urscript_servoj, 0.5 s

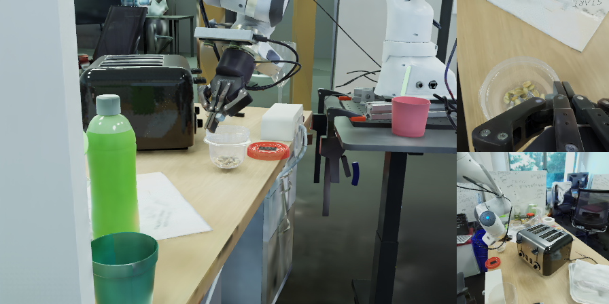R joints 33 33 6 -121 132 165 27, 468 390 84, 32 57 -76, 87 -50 -1, 4. Camera 355 1415 344, 7 -95 -29, -100 -8 0
servoj([0.5845, 0.5715, 0.1118, -2.1035, 2.3051, 2.8819, 0.4792])
rq_move(243)

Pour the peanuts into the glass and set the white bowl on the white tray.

servoj([0.4271, 0.2442, 0.3105, -2.3673, 1.7144, 3.0141, 1.0779])
rq_move(254)
